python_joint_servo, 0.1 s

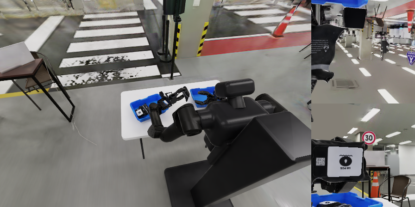R joints 0 -23 3 -100 -117 58 -2, 410 -24 227, 39 92 4, 2 4 -100, 99. L joints -20 20 -4 -74 112 71 -8, 484 42 228, 38 -92 13, 0 13 99, 71. Camera -338 451 1059, 65 -12 -75, -18 -98 0
right.servo_j([-0.006, -0.403, 0.053, -1.742, -2.046, 1.018, -0.027])
right.gripper.move(0.099)
left.servo_j([-0.343, 0.351, -0.073, -1.291, 1.953, 1.243, -0.146])
left.gripper.move(0.071)

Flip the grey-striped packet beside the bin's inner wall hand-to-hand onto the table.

right.servo_j([-0.036, -0.373, 0.080, -1.728, -2.028, 1.000, -0.045])
right.gripper.move(0.098)
left.servo_j([-0.347, 0.351, -0.075, -1.289, 1.952, 1.243, -0.149])
left.gripper.move(0.054)
